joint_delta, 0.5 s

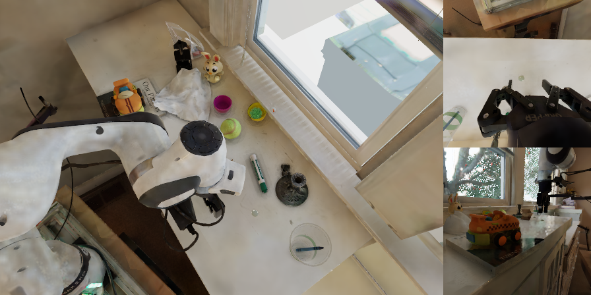R joints -10 -21 -17 -151 -5 131 -5, 364 -170 50, 0 3 -100, 27 96 3, 82. Camera 203 -356 811, 35 29 -89, 65 -76 1

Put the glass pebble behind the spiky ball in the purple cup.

R492509503512485499504501
